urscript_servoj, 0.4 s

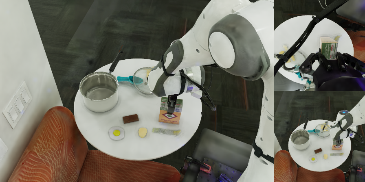R joints -16 17 -22 -145 18 160 -71, 351 -294 85, 1 1 -100, -27 96 1, 51. Camera 186 381 970, 29 -59 -75, -90 -44 0
servoj([-0.2793, 0.2888, -0.3787, -2.5234, 0.3187, 2.7850, -1.2344])
rq_move(107)

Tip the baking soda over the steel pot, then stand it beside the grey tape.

servoj([-0.2863, 0.3103, -0.3740, -2.5124, 0.3243, 2.7905, -1.2423])
rq_move(1)
